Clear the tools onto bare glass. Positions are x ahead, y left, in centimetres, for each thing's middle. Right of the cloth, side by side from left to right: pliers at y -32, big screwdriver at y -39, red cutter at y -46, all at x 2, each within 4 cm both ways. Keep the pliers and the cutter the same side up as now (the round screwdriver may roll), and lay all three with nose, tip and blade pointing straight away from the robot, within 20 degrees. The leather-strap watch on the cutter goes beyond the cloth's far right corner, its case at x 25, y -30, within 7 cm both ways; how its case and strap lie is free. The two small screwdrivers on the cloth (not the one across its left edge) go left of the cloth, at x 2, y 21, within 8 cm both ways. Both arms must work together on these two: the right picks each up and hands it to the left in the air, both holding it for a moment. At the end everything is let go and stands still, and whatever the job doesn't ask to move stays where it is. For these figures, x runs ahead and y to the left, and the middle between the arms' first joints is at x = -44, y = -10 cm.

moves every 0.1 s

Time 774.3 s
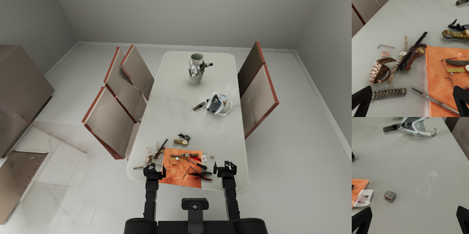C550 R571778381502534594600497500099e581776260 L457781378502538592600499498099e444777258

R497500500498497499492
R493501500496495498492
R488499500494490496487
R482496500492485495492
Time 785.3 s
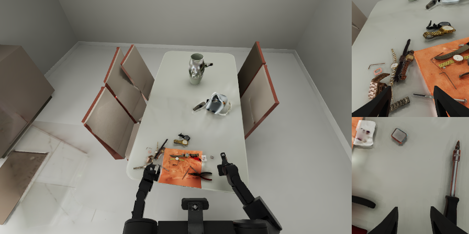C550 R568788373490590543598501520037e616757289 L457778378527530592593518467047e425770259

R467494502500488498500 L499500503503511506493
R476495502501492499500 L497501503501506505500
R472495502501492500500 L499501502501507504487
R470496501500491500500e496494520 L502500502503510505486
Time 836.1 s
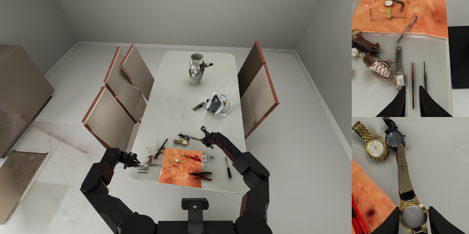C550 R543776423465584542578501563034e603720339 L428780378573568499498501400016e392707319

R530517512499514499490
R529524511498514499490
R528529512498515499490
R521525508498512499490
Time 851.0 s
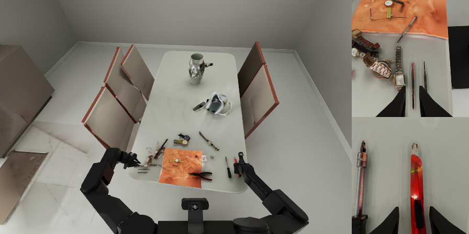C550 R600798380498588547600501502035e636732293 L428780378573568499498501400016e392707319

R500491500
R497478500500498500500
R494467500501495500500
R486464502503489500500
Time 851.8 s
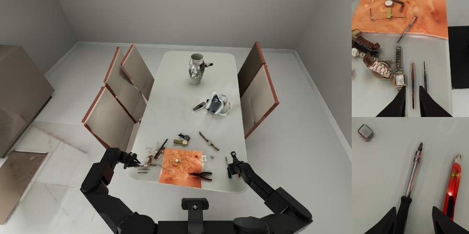C550 R586789376485588544595502530042e638728295 L428780378573568499498501400016e392707319

R477493496501488500509
R470493495501484499509
R474493496501487500506
R469494495501487502509e495506505
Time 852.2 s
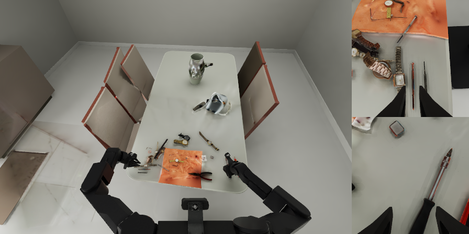C550 R577788374479589541589500547052e637728297 L428780378573568499498501400016e392707319

R465495493501483501508e493507507
R471494496502488502505
R471493496502487501500
R468493494501483500500
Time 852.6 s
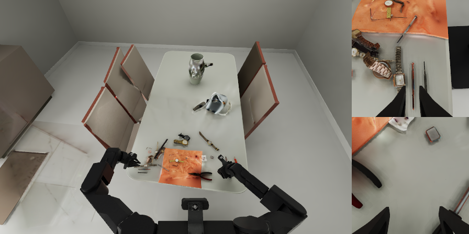C550 R567788371471589536578500563057e635730299 L428780378573568499498501400016e392707319

R472494496501488501500
R470495496501487501500
R467496493501483500500
R473495497501488501500
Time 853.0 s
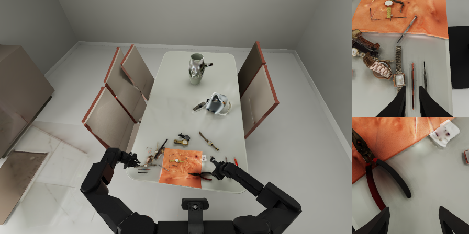C550 R554787369463588529563500577057e631731305 L428780378573568499498501400016e392707319

R472495497501488501500
R471497494500484500500
R476497498501488501500
R474497498501489501500e487507512
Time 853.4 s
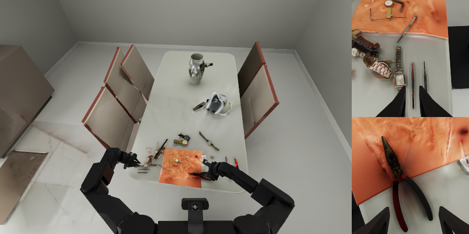C550 R544787366458588522547501588057e626733310 L428780378573568499498501400016e392707319

R474499494500485499500
R476497498500489501500
R476495500501490501500
R482499498500489500500
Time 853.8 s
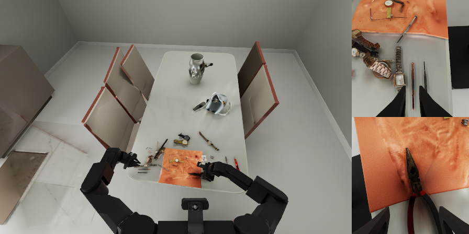C550 R534787363454588514531501595057e622735315 L428780378573568499498501400016e392707319

R481500498500489499500
R485498500501493500500
R490499501501494500500
R493502502500494500500
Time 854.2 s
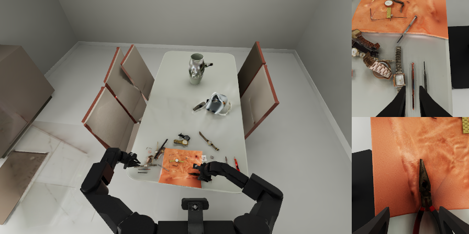C550 R529787362453588509520501598057e618735319 L428780378573568499498501400016e392707319

R492502503500494500500
R492501503501495500500
R496503504
R499504505
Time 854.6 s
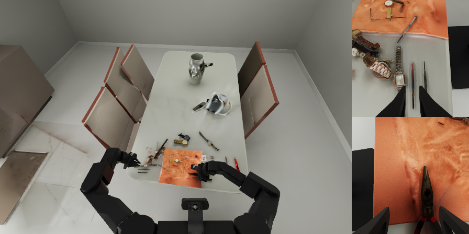C550 R526789362453588506514501599057e615735321 L428780378573568499498501400016e392707319

R501504505
R501503504
R500502503
R499501502
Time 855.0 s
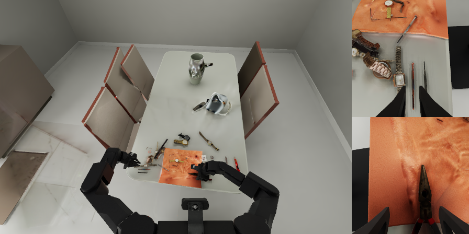C550 R526791363453588506514500599057e615736321 L428780378573568499498501400016e392707319

hold
hold
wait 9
R502504502500500500492
R503509505500499500492
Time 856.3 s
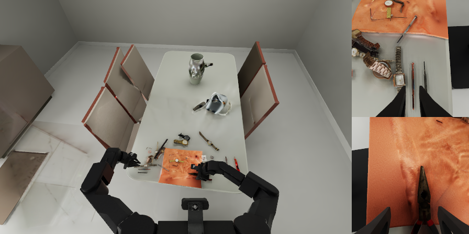C550 R526791363452588507514500599055e615736322 L428780378573568499498501400016e392707319

R504514507499500499490
R503516508499501499495
R501514506
R501512504
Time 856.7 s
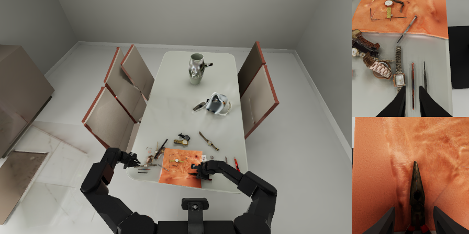C550 R527796366453588506513500599044e613736323 L428780378573568499498501400016e392707319

R501507502
R501505500
R500502499500500500460
R500502499500500500460
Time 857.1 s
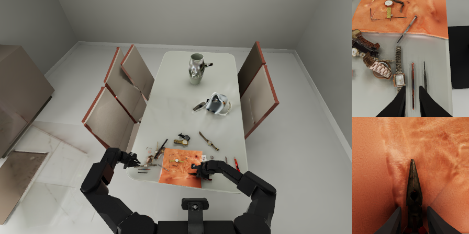C550 R527798367453588506514500599023e612737323 L428780378573568499498501400016e392707319

R499502498500500500471
R500502498499500500485
R500501498499499500485
R499500499500500500485
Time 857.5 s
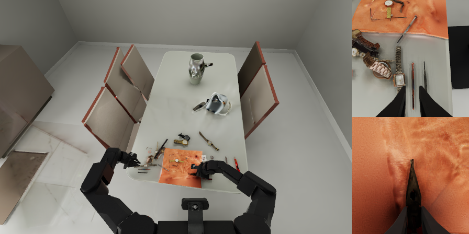C550 R527798367453588506513500599016e612737323 L428780378573568499498501400016e392707319

R500495499
R500488499
R500480499
R499473501
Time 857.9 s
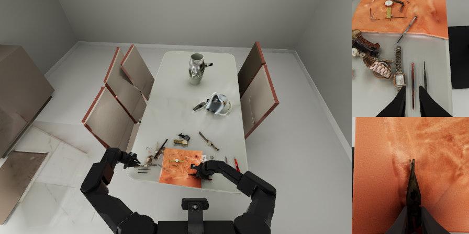C550 R526795365454589504513502599016e612736323 L428780378573568499498501400016e392707319

R500478503
R504486505
R506492504
R506493504
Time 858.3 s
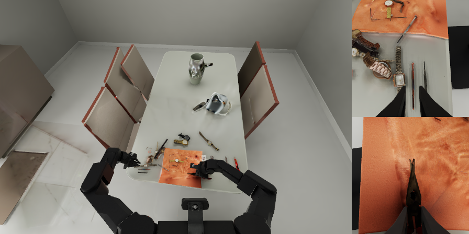C550 R525793366454588505512501599016e612735324 L428780378573568499498501400016e392707319

R505493503
R503494503
R501496502
R500497502
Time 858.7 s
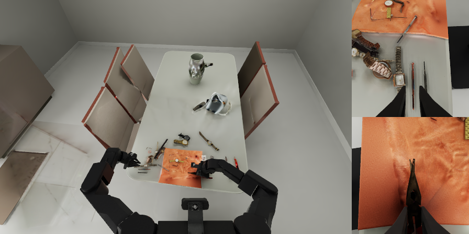C550 R527791366453588506513500599016e613735323 L428780378573568499498501400016e392707319

hold
hold
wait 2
R502497501500503500490
R504494501500506500490
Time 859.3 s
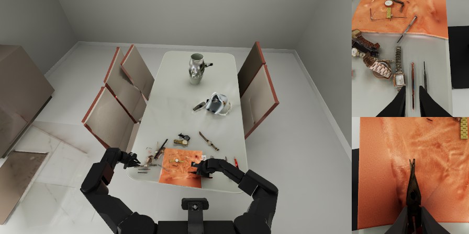C550 R527790367454588507515500599016e614734323 L428780378573568499498501400016e392707319

R510492502500512501490
R514493502499517501490
R517499500499518500490
R516502500499518500490
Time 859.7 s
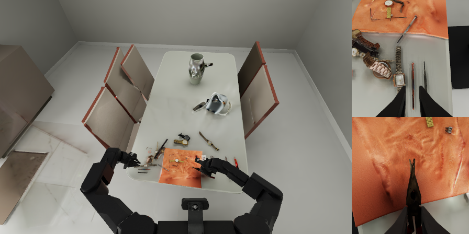C550 R534786371457588519541500591016e618735318 L428780378573568499498501400016e392707319

R516502501499518501490
R517503502500518500490
R519503503500519499490
R517503502499518500490
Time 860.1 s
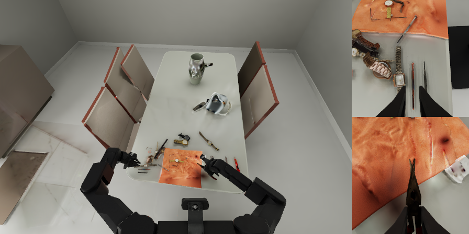C550 R540786374463588529562500578016e621738313 L428780378573568499498501400016e392707319

R516503502500518501490
R518503503500519500490e500514484
R518504502499519500490
R515503503500519501490
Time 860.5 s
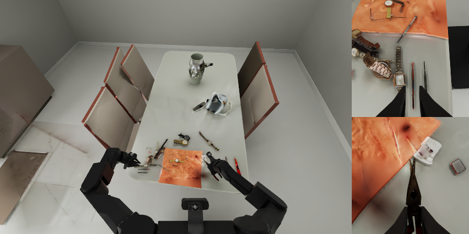C550 R551787377475588540584499554016e622742307 L428780378573568499498501400016e392707319

R513502503500518501490
R509502502499517501490
R508504503500517501490
R508505504500518502490
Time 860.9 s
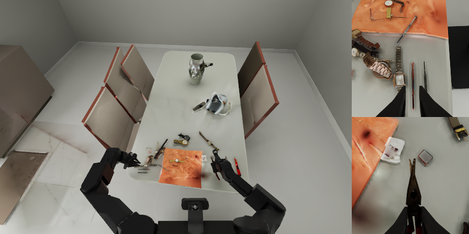C550 R559786380487588546596499528016e620745305 L428780378573568499498501400016e392707319

R509511505499518502490
R508516507499517501490
R504516504499511500490
R501519502498507500490
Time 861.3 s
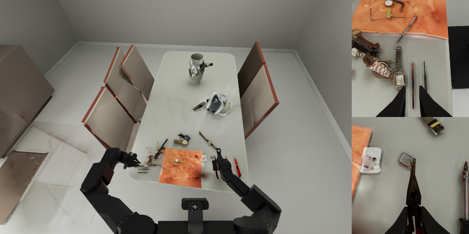C550 R563788383495588548600500509016e617748305 L428780378573568499498501400016e392707319

R501520503498505500490
R500521504498505500490
R499518501498504500490
R498516500
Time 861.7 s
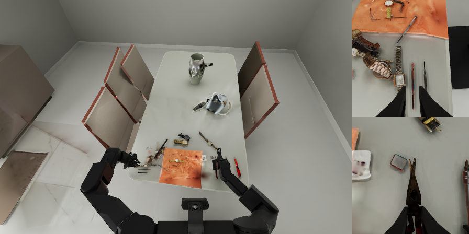C550 R564792385498588548600500504016e614750305 L428780378573568499498501400016e392707319

R497515500
R497515500
R496515499
R496515499
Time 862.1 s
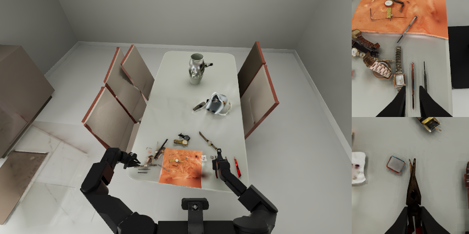C550 R565795386499587548600500503016e614751305 L428780378573568499498501400016e392707319

R496514498
R496512497498500501526
R495509497498500501526
R495508497498500501522
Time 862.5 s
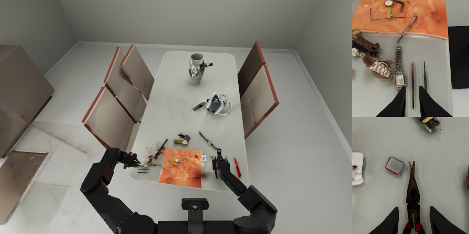C550 R565796387498587548600500503038e613751305 L428780378573568499498501400016e392707319

R495509496
R495509496
R496508496
R498505497
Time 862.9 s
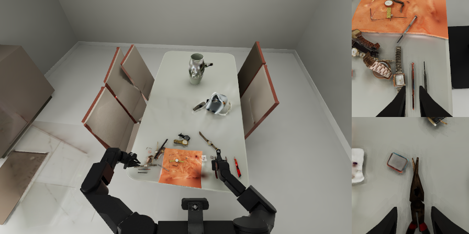C550 R564797386498588547600501503039e612752305 L428780378573568499498501400016e392707319

R500502499
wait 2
R499496499
R499490500
R499475497
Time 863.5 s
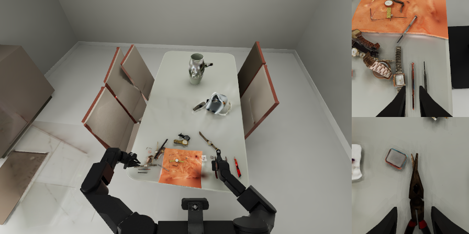C550 R563798384498590544600501502039e613752305 L428780378573568499498501400016e392707319

R499461495
R500450491505499499500
R504449485505499498500
R500462484504498499500
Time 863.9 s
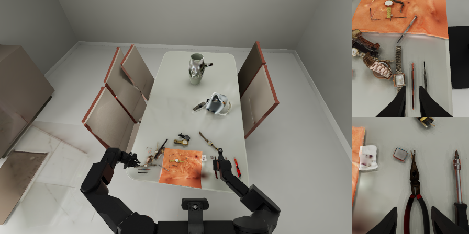C550 R564783379499589545600501501039e616749305 L428780378573568499498501400016e392707319

R498473489503497500500
R500485496e509488505
R503490500e508489505
R505493502502500498500
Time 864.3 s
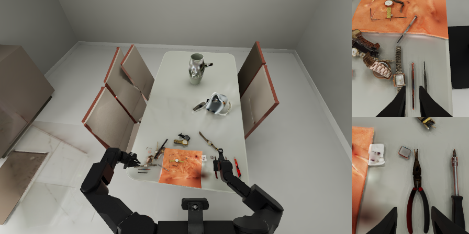C550 R563780377497589545600502502039e619746305 L428780378573568499498501400016e392707319

R503494501
R502494501
R502494501
R503495501
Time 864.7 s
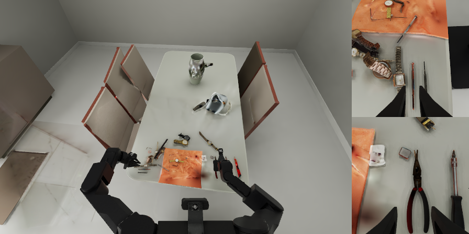C550 R563779377497589546600502503039e619746306 L428780378573568499498501400016e392707319

R503497501
hold
hold
hold
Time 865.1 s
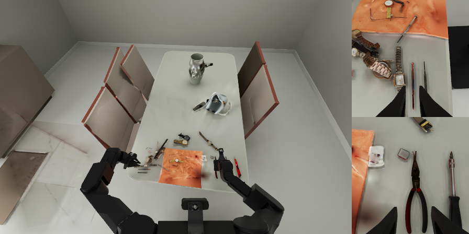C550 R563778377498589546600501503039e619745306 L428780378573568499498501400016e392707319

hold
hold
hold
hold
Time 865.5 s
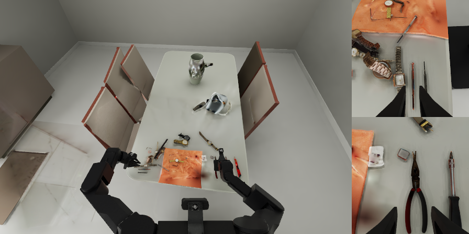C550 R563778377498589546600501503039e619745306 L428780378573568499498501400016e392707319

hold
hold
hold
hold
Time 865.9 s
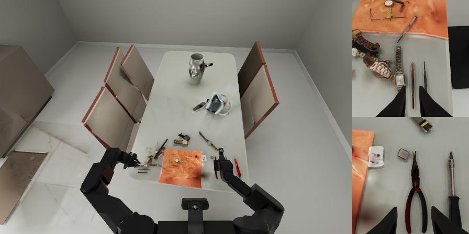C550 R563778377498589546600501503039e619745306 L428780378573568499498501400016e392707319

hold
hold
hold
